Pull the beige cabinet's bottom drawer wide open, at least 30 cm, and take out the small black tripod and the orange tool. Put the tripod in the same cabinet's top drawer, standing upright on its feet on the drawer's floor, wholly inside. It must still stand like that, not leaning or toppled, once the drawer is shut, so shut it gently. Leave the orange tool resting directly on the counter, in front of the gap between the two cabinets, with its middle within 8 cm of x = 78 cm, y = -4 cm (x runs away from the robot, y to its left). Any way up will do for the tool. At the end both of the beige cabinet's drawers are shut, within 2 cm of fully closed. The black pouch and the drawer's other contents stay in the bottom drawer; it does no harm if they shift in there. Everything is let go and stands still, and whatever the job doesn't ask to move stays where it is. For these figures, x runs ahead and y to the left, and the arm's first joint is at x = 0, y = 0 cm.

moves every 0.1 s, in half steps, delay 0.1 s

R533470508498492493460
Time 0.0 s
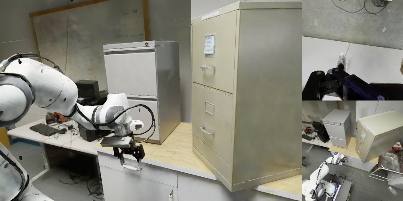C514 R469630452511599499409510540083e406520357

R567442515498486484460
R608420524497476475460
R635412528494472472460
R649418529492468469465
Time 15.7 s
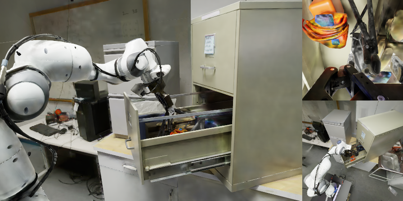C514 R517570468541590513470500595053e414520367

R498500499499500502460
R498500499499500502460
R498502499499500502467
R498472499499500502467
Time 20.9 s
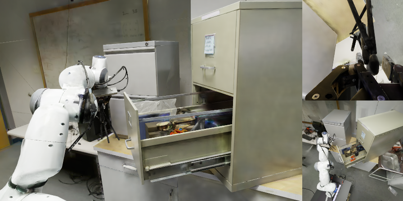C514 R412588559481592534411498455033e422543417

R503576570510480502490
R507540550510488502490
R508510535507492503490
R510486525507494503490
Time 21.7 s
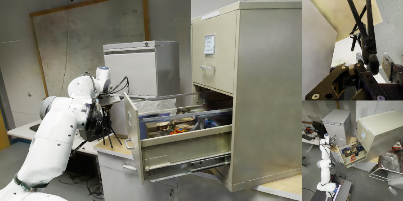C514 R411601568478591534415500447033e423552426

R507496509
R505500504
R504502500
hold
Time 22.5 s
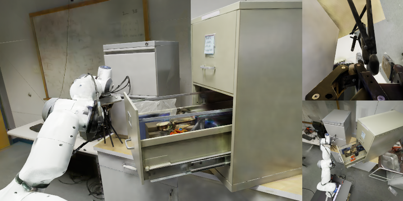C514 R412600570477591535416500446033e424554427

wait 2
R505512508
R511522517
R510530519
R508536518
R503528514
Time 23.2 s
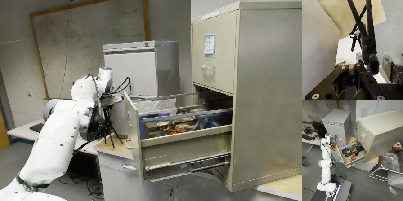C514 R413602570477591534416499446033e424555428

R502516511
R502506511
R500506511
R500506511
R500506511
R500506511
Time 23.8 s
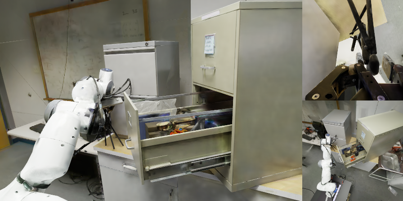C514 R414604571477591534416499446033e424556429

R501506509
R502506507
R501506503
R502506501
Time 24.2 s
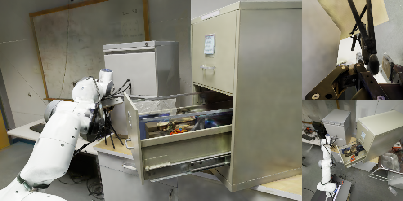C514 R414605572477591535416500446033e424557429

R502506501
R503506499
R503506499
R503506499
R501506498
R501506498
R501506498
R501506498
R501506498499500502540
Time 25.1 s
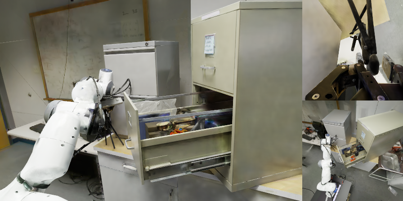C514 R414605572477591536416500446033e424557429

R501506498499500502540
R501506498499500502540
R496496499501500503540
R498458489501500503534
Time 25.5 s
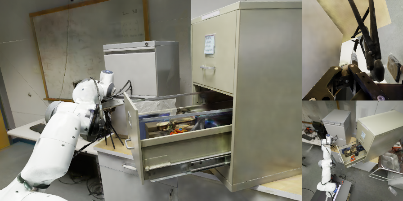C514 R415608572478591535416500446053e424558429

R503424475502500501526
R515394456501508503518
R525376439496516505510
R534376421493532508500
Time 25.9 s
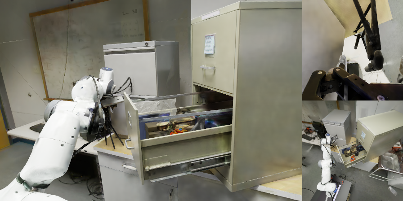C514 R416600572478590538415502447082e424555428

R538386412488544510500
R535406408486552510500
R531422409486556510500
R527434412486558510500
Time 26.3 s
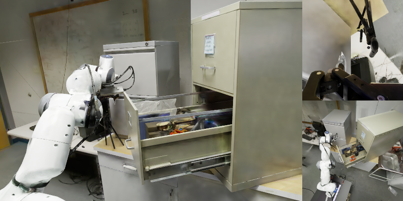C514 R423582565482590541407498464083e424546421

R527440412485558511500
R529444413485558511500
R531444413487558512500
R535444413487560512500
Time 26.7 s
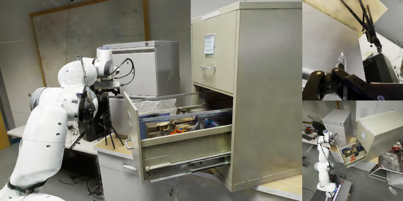C514 R428572557489591541401492491083e423539413

R537444414488560510500
R544446412488560510500
R549448412488560510500
R558450409488560508500
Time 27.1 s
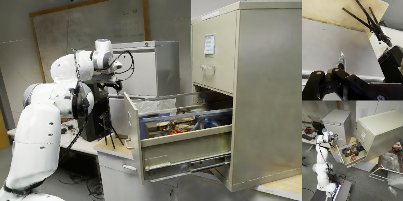C514 R435563548495591540403487519083e422534407

R565452409490560509500
R579454406491560507500
R588458403491560507500
R596464400491560507500
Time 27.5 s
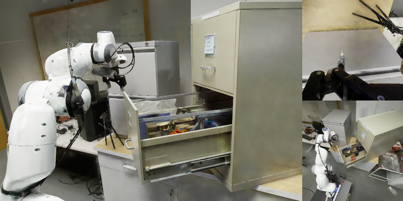C514 R446555539502592538413482546083e422531401

R596472400491560507500
R586482402491560507500
R578490403489560506500
R566496405489560506500
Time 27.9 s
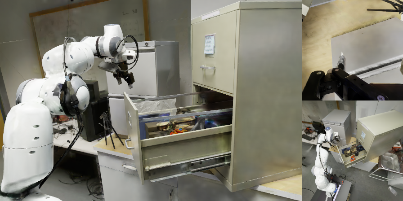C514 R462550528508593536430480568083e423529397

R561500408490560505500
R556504410490560505500
R552506409492560505500
R549508410492562505500
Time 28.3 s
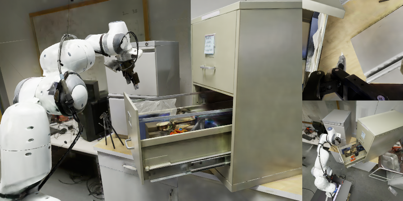C514 R474550518513594530452479585083e424527393

R548510409492562505500
R546512408490562505500
R543512409490560505500
R541512411492560505500
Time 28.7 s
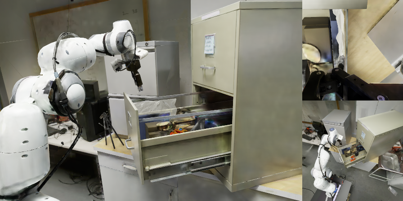C514 R483551509517596524479480596083e424526390

R540514412492560505500
R538514412492560505500
R538514412492562505500
R535514413492562503500
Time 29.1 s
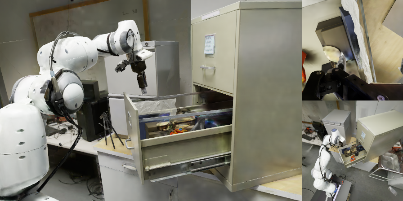C514 R491553499519597517507481598083e424525387

R535514415492562503500
R532516416490560505500
R530516415492560505500
R532516416492560503500
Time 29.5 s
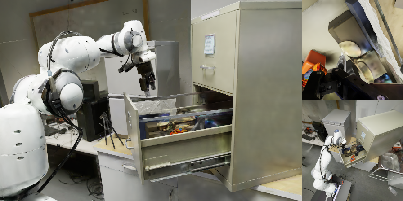C514 R498555490519598510535484592083e425525386

R534518417492562503500
R532520416492562503500
R531520418492562505500
R531522418492560505500
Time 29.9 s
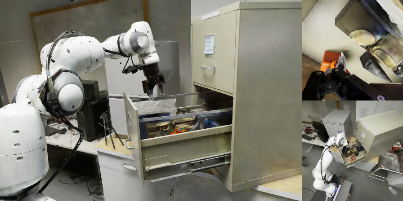C514 R506559481518598503560487579083e427525385

R531522420492560503500
R532526422492560503500
R532532422492560505500
R534538423490562505500
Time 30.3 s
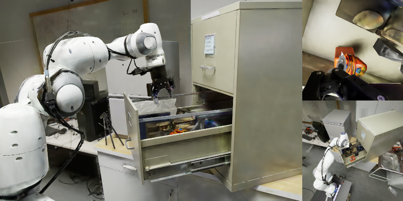C514 R512562471515599497580490559083e428525384

R535544426492562505500
R533564431492556503500
R529580434492550503500
R515564456495536502500
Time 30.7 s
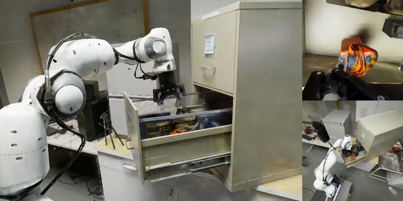C514 R520569460510599491593494535083e430525383

R501540475497522501500
R492514488498514499500
R487500495501508498500
R486496497501508498500
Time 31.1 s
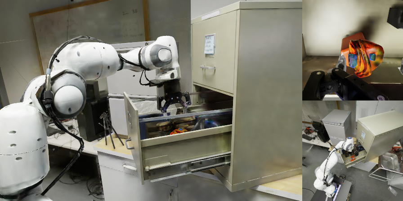C514 R522576456508599488596495526083e431525383

R486496497501506498500
R486496497
R489498496
R493498495
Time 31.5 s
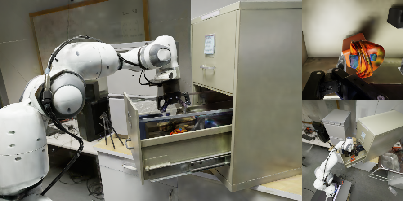C514 R521576457508599488597495524083e430525382

R498500493
R504500495
R506502496
R505502498
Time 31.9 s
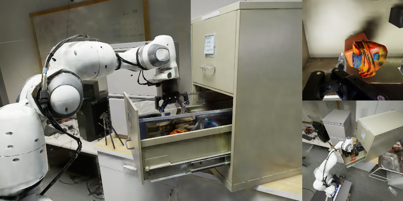C514 R520576456508599488597495523083e429525381

hold
hold
hold
hold
R490502498499484504460
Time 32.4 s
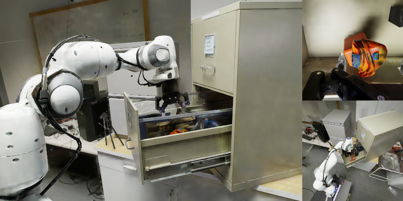C514 R520576456509599488597494524083e429524381

R477504493497468507460
R468508490498454512460
R461510483496446516469
R458512480498444516477
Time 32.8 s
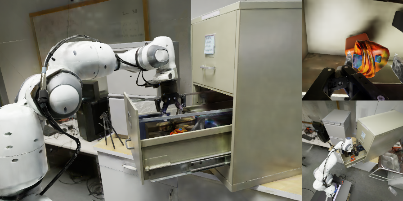C514 R518577456508599488593497537059e429524380

R457514479497444518486
R457516479498444521494
R457518479498442521500
R458520480500442523500
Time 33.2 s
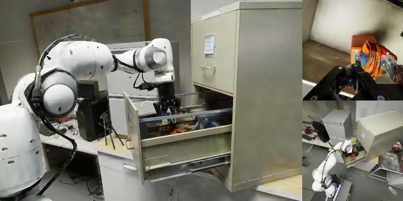C514 R515579453506599487580504560040e427523378

R458522482500442523500
R461524483500444523500
R463524484500444523500
R466526483500444523500
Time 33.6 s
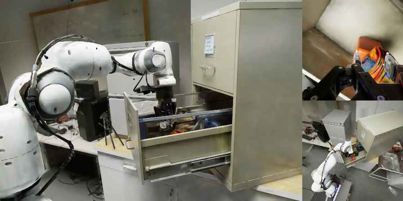C514 R511582451503599485559511580040e425523376

R468528483501444524500
R470528482501444524500
R472530483501444524500
R476530484501444524500
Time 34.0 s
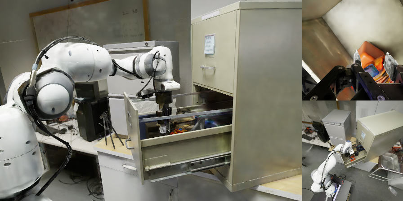C514 R509587448499599483534516593040e425522376

R477532487501444524500
R481534488501444524500
R485536490502444522500
R488540491500444522500
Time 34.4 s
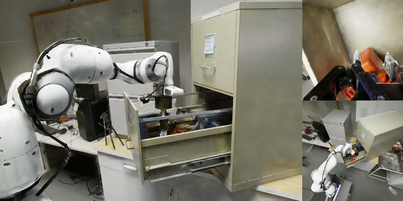C514 R507592446496598480506520598040e425522375

R494542493500444522500
R501550496502458516500
R508556497502470511500
R510556497503482508500
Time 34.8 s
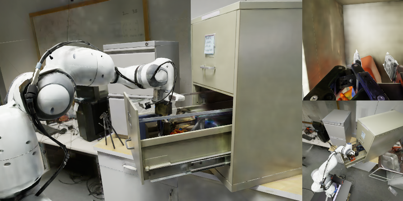C514 R505598444493597478481521596040e425522376

R510552497502490507500
R509534499502494505500
R508518501503496503500
R507508503
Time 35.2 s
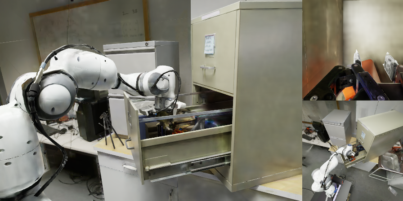C514 R506605443492597477476520595040e426523376

R506502502
R506500502
R506500502
R504500501
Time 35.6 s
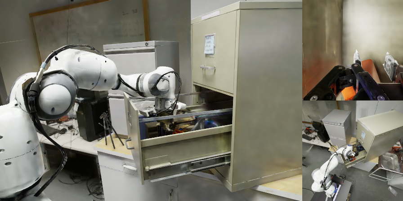C514 R506606443492597478475520595040e426523376

R503500503
R500500504
R497500507
R497500507
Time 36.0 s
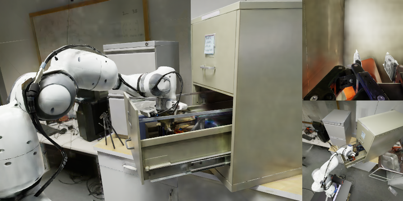C514 R507606443492597478474519595040e426523376

R499500508
R500500506
R500498504
R501498503
